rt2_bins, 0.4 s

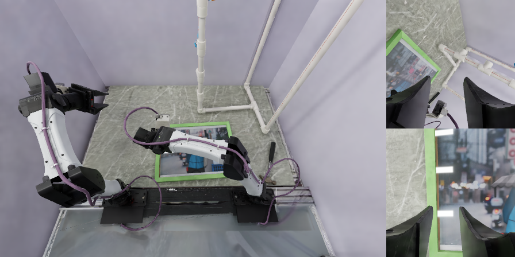R 228 130 140, 65 8 -75, 4 -100 -7, 33. L 329 348 341, 75 -26 -61, 57 -21 79, 42. Camera -123 6 855, 52 -3 -86, -2 -100 2

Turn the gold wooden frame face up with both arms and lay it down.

0 129 128 129 127 128 128 162 128 128 128 128 128 128 133
